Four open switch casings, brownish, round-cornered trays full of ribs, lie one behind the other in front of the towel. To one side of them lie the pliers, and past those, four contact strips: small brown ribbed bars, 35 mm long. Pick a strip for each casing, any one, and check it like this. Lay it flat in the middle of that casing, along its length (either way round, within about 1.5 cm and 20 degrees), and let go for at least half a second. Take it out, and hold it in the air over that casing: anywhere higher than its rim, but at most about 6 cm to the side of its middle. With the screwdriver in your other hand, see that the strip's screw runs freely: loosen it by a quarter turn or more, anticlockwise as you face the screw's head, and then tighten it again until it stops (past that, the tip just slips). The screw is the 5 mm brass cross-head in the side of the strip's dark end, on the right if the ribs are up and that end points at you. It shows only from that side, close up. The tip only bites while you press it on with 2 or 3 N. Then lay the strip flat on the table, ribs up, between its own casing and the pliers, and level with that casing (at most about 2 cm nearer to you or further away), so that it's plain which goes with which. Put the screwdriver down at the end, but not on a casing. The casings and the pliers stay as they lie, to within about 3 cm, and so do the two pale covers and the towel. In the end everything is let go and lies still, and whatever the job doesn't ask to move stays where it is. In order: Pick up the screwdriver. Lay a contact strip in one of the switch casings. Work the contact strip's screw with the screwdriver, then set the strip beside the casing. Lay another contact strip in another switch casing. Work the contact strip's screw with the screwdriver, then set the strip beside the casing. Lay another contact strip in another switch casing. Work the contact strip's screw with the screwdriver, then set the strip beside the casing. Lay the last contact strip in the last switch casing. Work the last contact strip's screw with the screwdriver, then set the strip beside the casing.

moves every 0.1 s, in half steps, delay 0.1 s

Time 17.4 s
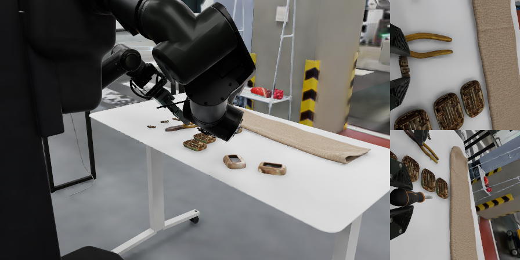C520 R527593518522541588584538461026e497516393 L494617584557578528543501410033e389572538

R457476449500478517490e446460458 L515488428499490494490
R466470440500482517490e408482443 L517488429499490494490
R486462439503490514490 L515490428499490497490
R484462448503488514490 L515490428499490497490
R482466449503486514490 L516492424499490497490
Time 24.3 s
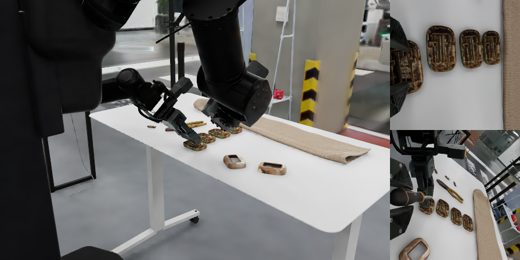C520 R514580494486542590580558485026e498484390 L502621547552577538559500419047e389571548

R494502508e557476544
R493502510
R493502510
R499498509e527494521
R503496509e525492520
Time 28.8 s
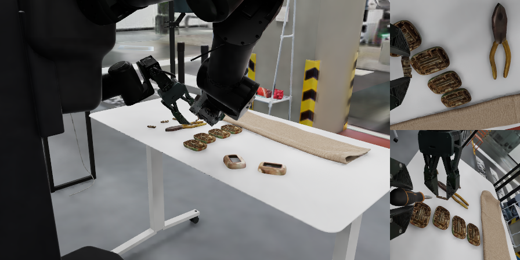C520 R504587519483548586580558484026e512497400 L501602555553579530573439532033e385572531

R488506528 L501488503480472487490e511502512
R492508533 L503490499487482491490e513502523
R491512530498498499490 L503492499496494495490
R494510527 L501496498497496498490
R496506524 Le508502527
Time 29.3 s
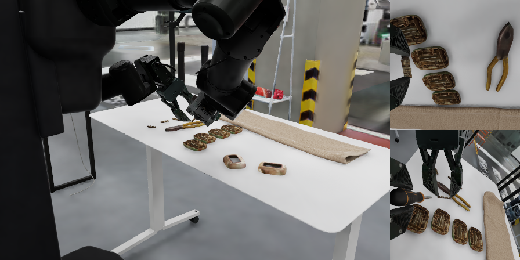C520 R502590526482549585580558484026e514503403 L501600555554579530564439546033e387572533

R499506516 L501498498497496498490e510502538
R498506513
R498506513
R498506513
R498506513 Le508500534
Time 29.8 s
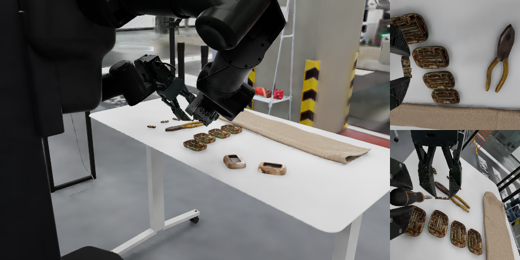C520 R501591529482549585580558484026e515507404 L501600555554579530563439548033e389572537

R500504510 Le511500541
R499502504 L502496501
hold
hold
hold
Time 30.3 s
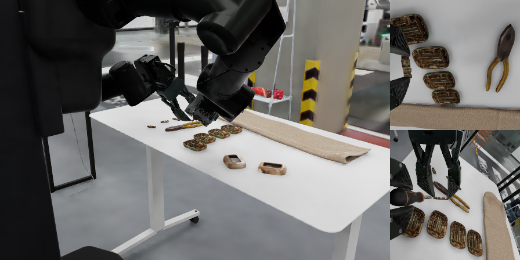C520 R501592530482549586580558484026e516508405 L501600555554579530563438547033e389572540

hold
hold
hold
hold
hold
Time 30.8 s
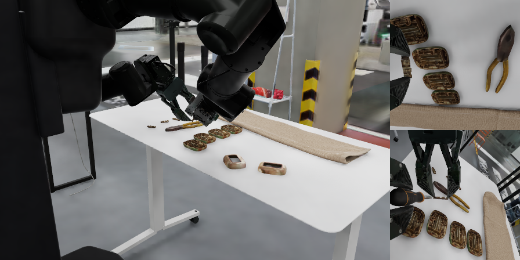C520 R501592530482549586580557484026e516508405 L501600555554579530563438547033e389572541

hold
R499502502
R498504503
R497504508
R495506511
R495508514
R498506511
R499502504
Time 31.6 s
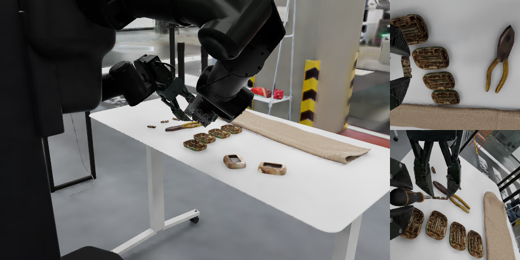C520 R500593533482549585580558484026e516511407 L501600555554579530563438547033e389572541

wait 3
R501502503
R499504504
R499506509
R497506512
R497506512
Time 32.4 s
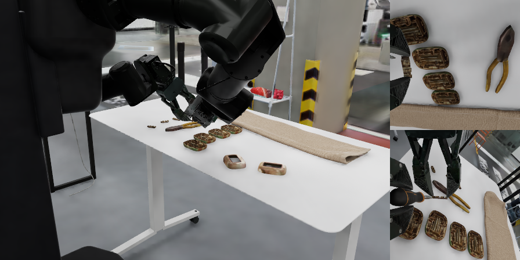C520 R500595534482549585580558484026e517513408 L501600555554579530563438547033e389572541

R498504511
R499502509
R499500509
R500500507503492485490
R502500504506484473490 L502500497
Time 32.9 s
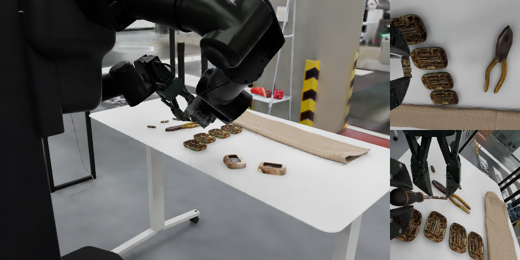C520 R500595536482549585585551488026e517514409 L501600556554579530563439547033e389572541

R503500502507484468490 L503500495
R503500502507484468490 L502500497
R502500501507482468490 L502498497
R502500501507482468490 L502498497
R501498503507482468490
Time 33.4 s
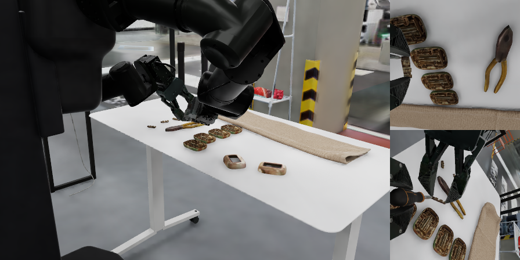C520 R501596536483549585596526504026e517514409 L501600556554579530563439547033e389572541

R501498503507482468490
R501498503507482468490
R501498503507482468490
R499498502507482468490
R498498503507482468490
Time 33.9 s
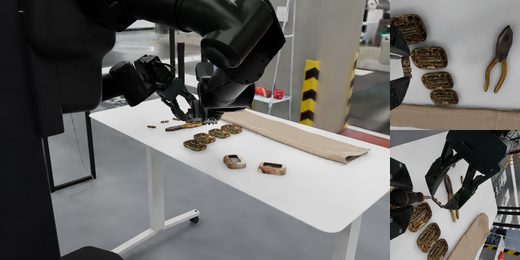C520 R502596536484550585597492523026e517514409 L501600556554579530563439547033e389572541

R498498503507482468490
R498498503507482468490
R498498503507482468490
R498498503507482468490
R496496502507482468490
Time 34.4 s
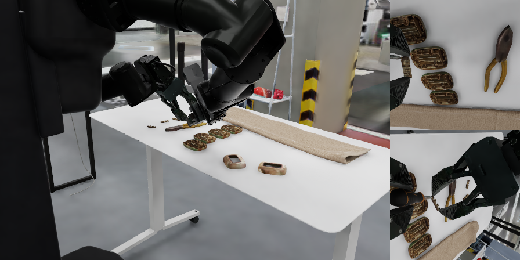C520 R503596536486549586585461536026e518514409 L501601556554579530563439547033e389572541

R496496502507482468490
R496496502506482470490
R496496502506482470490
R496496502507482468490
R493496503507482468490
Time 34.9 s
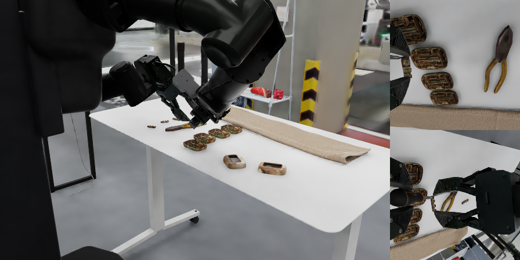C520 R504595537487549586565438545026e518514410 L501601556554579530563439547033e389572541

R493496503507482468490
R493496503506480470490
R493496503506480470490
R493496503507482468490
R493498500504490483490
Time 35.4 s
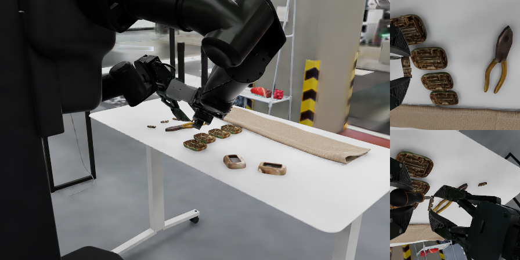C520 R505595537487548587535420549026e518514410 L501601556554579530563439547033e389572541

R491498499
R491500499497506515490
R491502499494514530490
R491502499492516536490
R489500498492516536490
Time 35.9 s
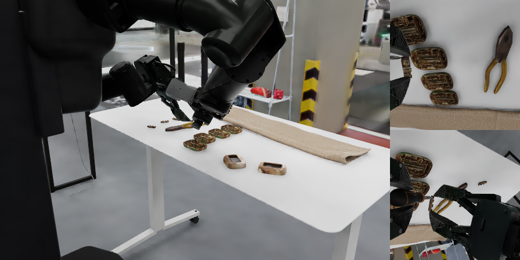C520 R504595537487549586550428548026e518514410 L501601556554579530563439547033e389572541

R489500498495518535490
R488500499495518535490
R490500500495516535490
R490500500494516534490
R490498500492518536490
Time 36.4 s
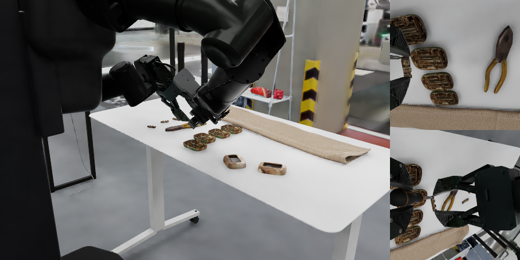C520 R504596537486549586578451540026e518514410 L501601556554579530563439547033e389572541

R490498500494518537490
R490498500495516535490
R490498500495516535490
R490498500495518535490
R492498502495518535490
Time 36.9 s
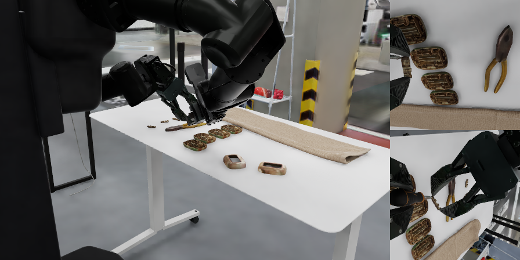C520 R503596536485550586595482527026e517514409 L501600556554579530563439547033e389572541

R492498502494518534490
R492496502494518534490
R492496502495518535490
R493496503495518535490
R493496503495518535490
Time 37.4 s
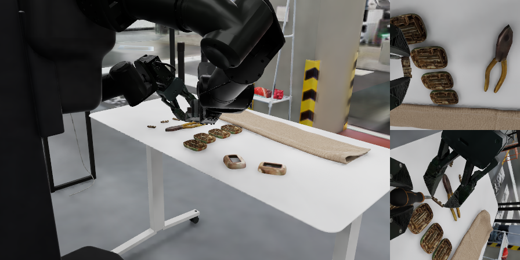C520 R501596536484549585598518508026e517514409 L501600556554579530563438547033e389572541

R493496503494518534490
R493496503494518534490
R496496502495518533490
R496496502496518534490
R496496502495518535490
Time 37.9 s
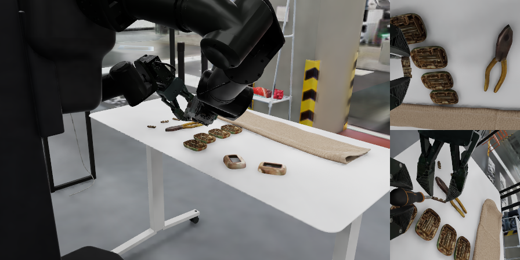C520 R500595536483549585587548490026e517514409 L501600556554579530563438547033e389572541

R498496503494518534490
R498496503494518534490
R498496503494518534490
R499498502494518534490
R501498503497512519490
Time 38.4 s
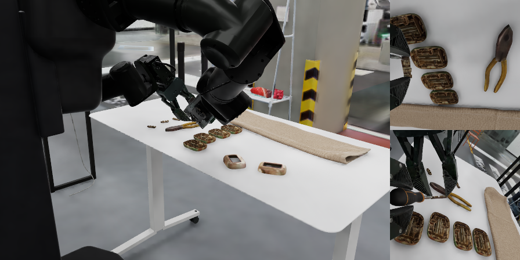C520 R499595536481549585567570475026e517514409 L501600556554579530563438547033e390572541

hold
hold
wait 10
R507486476
R512470450
R510478461 L497504505
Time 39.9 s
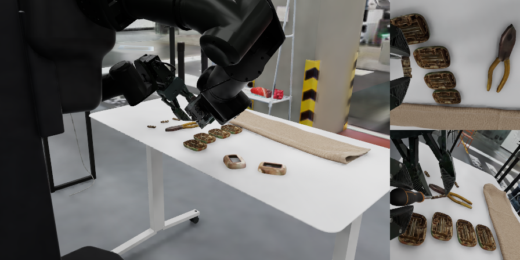C520 R501591531482548586565571474026e517511407 L502600554555578529563438547033e389572543

R510494482501500498490 L492508512505504503490e500498532
R504496493 L492508512508510506490e496498545
R513496487501500498490 L491508513514520507490
R518496484502500497490 L488510511518528510490
R521494483502500494490 L483514515521530512490
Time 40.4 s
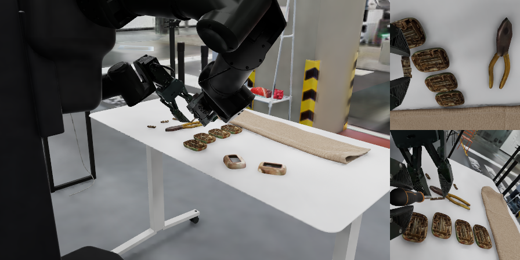C520 R503590529482547587567570476026e515506404 L499603555554579528574439529033e387570552

R520494482502500494490 L484512516521530512490
R518492484 L484514516519530511490
R520494482502500497490 L486512517519530511490
R521494483503500495490 L487512515520530509490
R521494483502500494490 L487510515520530509490
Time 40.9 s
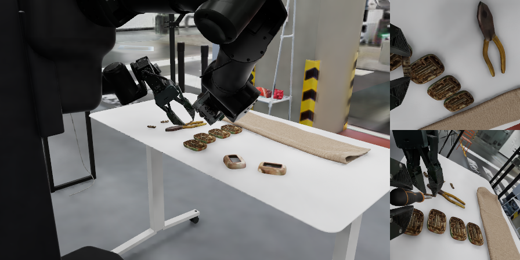C520 R507587526483545588570568479026e514502403 L496606557554580526584445496033e382566566

R518496481501500496490 L484514516521530512490
R520494482503500495490 L487512515521530512490
R521494483 L487512515519530511490e487480537
R520496482502498497490 L487510515519530511490e486480534
R520494482503498495490 L487512520519528511490
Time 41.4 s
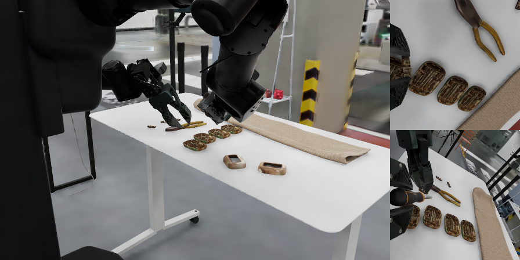C520 R512586522483543589573566482026e513499401 L492610559552582524583458463033e380561577

R521492483502500494490 L489510519520530509490
R521492483501500496490 L487512515519530511490
R521492483503500495490 L487512515519530511490
R523492484503500495490 L487512515520530509490
R520494482501500496490 L486512517521530512490
